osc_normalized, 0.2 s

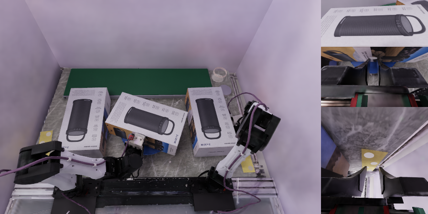R 184 -511 27, -22 -9 -97, 26 -96 3, 43. L 183 26 98, 91 -32 -26, -34 -94 -3, 23. Camera -184 -18 956, 55 -6 -83, -4 -100 5

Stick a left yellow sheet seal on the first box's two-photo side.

[-0.015, 0.010, -0.053, 0.031, 0.042, 0.000, 0.00, 0.015, -0.009, 0.000, 0.003, 0.004, -0.013, 0.57]
